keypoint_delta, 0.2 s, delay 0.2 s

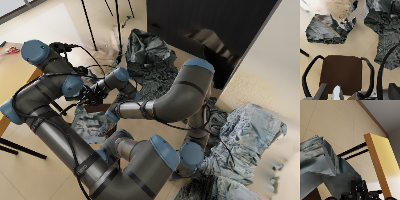R -391 768 455, -83 50 -24, -56 -75 35, 9. L -367 608 517, -5 88 47, 99 0 11, 87. Camera 1578, -1 85 52, 100 1 0

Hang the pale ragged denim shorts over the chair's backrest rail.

R461503510483479511496492507
